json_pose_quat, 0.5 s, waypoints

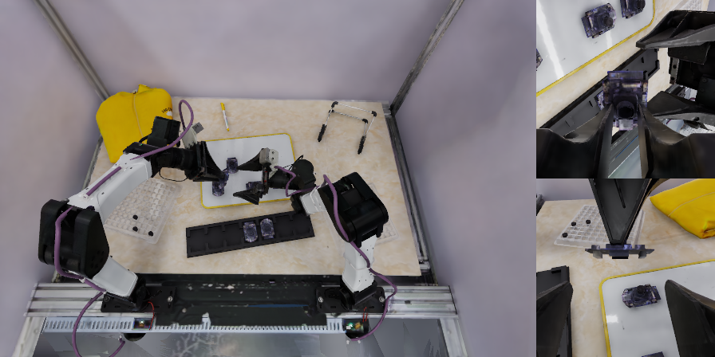R 321 25 145, 7 99 8, 100 -7 -1, 86. L 330 86 161, 24 -73 -64, -5 -67 74, 22. Camera -82 -48 931, 46 -2 -89, 0 -100 2
{"right": {"position": [0.321, 0.025, 0.145], "rotation": [0.504, -0.499, -0.459, -0.534], "gripper": 0.086}, "left": {"position": [0.330, 0.086, 0.161], "rotation": [0.406, 0.905, 0.028, 0.122], "gripper": 0.022}}

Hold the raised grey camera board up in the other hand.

{"right": {"position": [0.328, 0.072, 0.150], "rotation": [0.499, -0.495, -0.451, -0.551], "gripper": 0.087}, "left": {"position": [0.329, 0.086, 0.159], "rotation": [0.404, 0.906, 0.030, 0.122], "gripper": 0.000}}
